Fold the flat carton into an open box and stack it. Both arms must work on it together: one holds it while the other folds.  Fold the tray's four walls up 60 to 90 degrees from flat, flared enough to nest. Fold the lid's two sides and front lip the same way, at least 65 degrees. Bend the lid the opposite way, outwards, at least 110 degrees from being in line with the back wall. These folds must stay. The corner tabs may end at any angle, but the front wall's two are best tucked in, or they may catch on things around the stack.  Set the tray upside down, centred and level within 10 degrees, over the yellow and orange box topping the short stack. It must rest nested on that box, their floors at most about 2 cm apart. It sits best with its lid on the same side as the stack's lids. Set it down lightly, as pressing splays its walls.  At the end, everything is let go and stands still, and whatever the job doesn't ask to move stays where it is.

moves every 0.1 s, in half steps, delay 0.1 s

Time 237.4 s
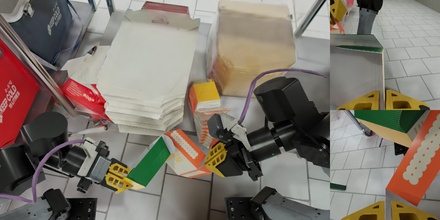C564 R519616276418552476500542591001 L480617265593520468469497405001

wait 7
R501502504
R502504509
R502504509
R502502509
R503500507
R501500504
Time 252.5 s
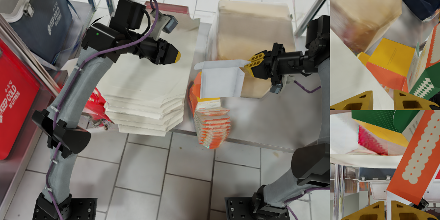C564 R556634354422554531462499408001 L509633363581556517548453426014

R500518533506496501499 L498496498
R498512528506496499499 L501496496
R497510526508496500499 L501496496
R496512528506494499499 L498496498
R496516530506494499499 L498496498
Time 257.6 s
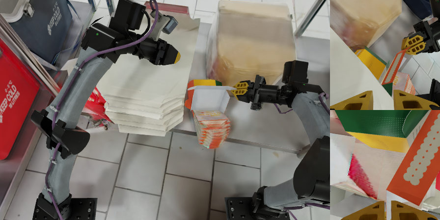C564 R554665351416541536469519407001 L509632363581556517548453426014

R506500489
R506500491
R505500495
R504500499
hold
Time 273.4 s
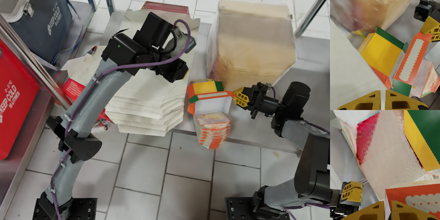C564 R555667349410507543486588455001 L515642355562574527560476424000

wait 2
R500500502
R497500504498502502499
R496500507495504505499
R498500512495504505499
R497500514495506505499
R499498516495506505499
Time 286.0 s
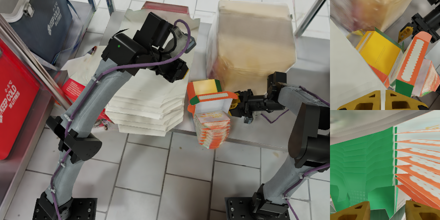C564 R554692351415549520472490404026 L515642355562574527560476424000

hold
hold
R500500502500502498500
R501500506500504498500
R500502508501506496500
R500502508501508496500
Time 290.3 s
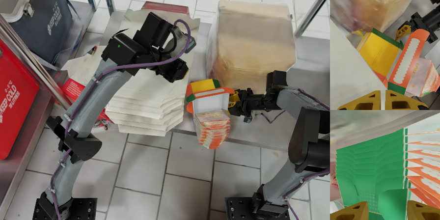C564 R555693353420554525465491407029 L515642355562574527560476424000

R528482491
R524482491
R520482490
R512486490
R508490491
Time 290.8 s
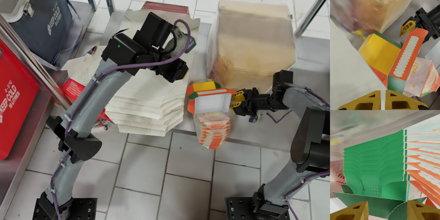C564 R559691353420554525465492407029 L515642355562574527560476424000

R505492493
R505492495
R505492497
R505492497
R505492497
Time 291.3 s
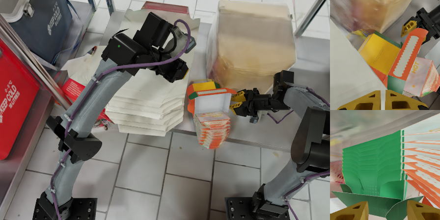C564 R560691352420554525465491407029 L515642355562574527560476424000

R502492498
R498494498
R496496497
R496496499
hold
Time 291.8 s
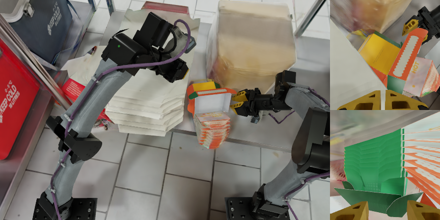C564 R560690352420554526464492407029 L515642355562574527560476424000

hold
hold
hold
hold
R498500500497502505500
R496500499494502509500
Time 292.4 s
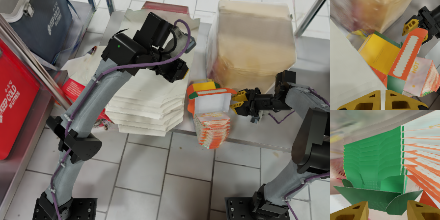C564 R560689352419553526464491407029 L515642355562574527560476424000

R494498499493502515500
R492498498488504520500
R492500498485504524500
R492502500483504525500
R494506501481504525500
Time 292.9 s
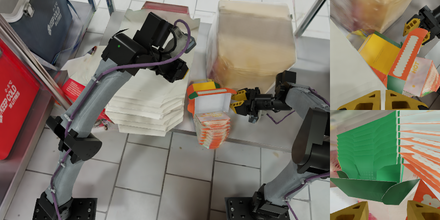C564 R558686351415545526465487407029 L515642355562574527560476424000

R493508503480506527500
R493508505480506527500
R491508504480506527500
R487514505481504525496
R484516507481504523500
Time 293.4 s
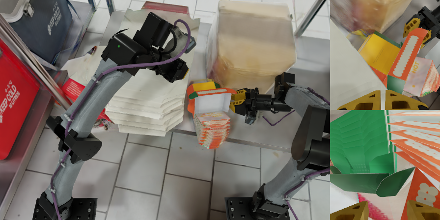C564 R557685351410535525466476409028 L515642355562574527560476424000

R487518505484504517500
R486524507487502512500
R483530505490502508500
R481530504491500506500
R481530504493500505500
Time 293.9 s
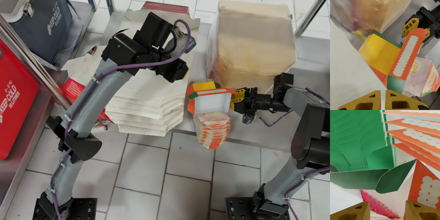C564 R555685352408530525466470411026 L515642355562574527560476424000

R484526507495500503500
R487526504
R491522502
R493520503
R493520503
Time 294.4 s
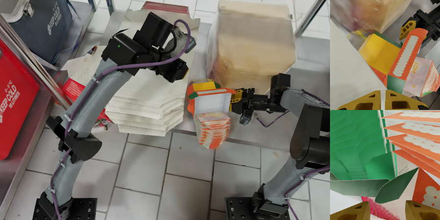C564 R554686353408530525466470411026 L515642355562574527560476424000

R494520501
R494520501
R496518499
R498512500
R498506500
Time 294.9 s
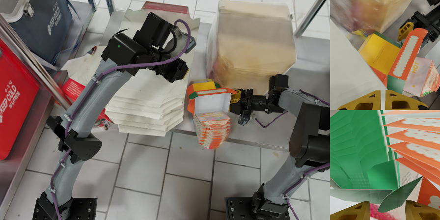C564 R553688353408529525466468411026 L515642355562574527560476424000

hold
hold
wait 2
R496500497
R495498497
R495496493496500499500
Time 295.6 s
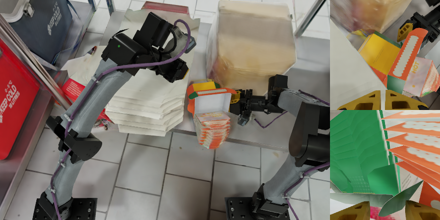C564 R552689353408529524466467412026 L515642355562574527560476424000

R497490493494500499500
R502486492488500500500
R504484491482500500500
R506480489478500500500
R510480492478498498500
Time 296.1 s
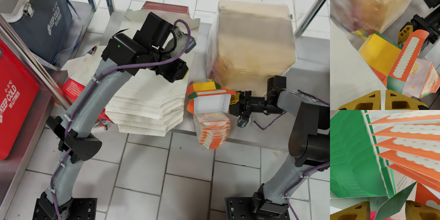C564 R552688352407530522467461414026 L515642355562574527560476424000

R510486490476498497495
R509490485476498497495
R508494481474500497493
R505496483475500495495
R503500484476500495492
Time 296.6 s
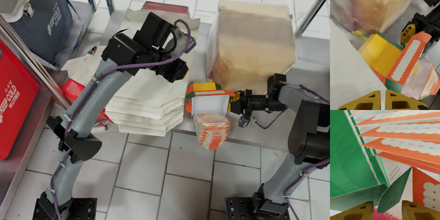C564 R552686350406530518469450419017 L515642355562574527560476424000

R502502488477498493494
R506504491479500494493
R505504493479500492500
R505504493483500493490
R505504495487498491492
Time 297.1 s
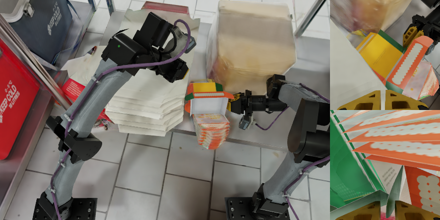C564 R552686349406530515470444423004 L515642355562574527560476424000

R507506495489498492500
R507508497492498490500
R507508497494498491500
R507508497496498489500
R507510497498498491498
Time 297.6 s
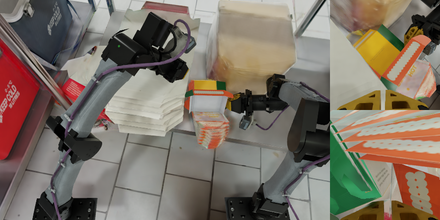C564 R552685349406531514470441425002 L515642355562574527560476424000

R505510497498498491498
R505508497
R504508499
R504508499
R504508499
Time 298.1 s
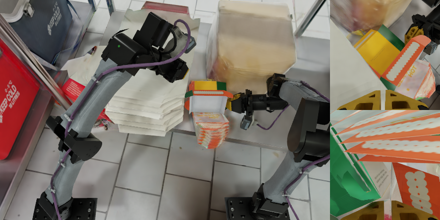C564 R552685349406532513469441426002 L515642355562574527560476424000

R502508500
R502506500
R502506500
R502506500
R502506500
R502506500
R502506500
R500506500
R500506500
R500506500
R502506500
R502500498511500498499
R501496496521500498499
R502488492533498498499
R504480491544498496499
